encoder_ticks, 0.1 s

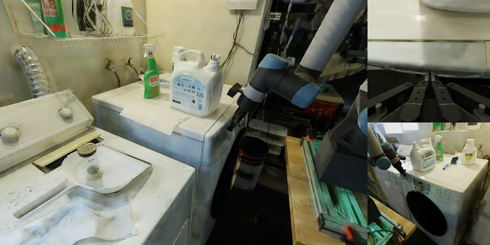R joints -193 -70 150 -189 -87 -8, 417 51 115, 34 -3 -94, -8 -100 0, 1. Camera 331 713 484, 36 -79 -49, -90 -43 3
-153,1253,3750,-106,1059,1955,1

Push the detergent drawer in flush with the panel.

-154,1240,3738,-83,1061,1955,0
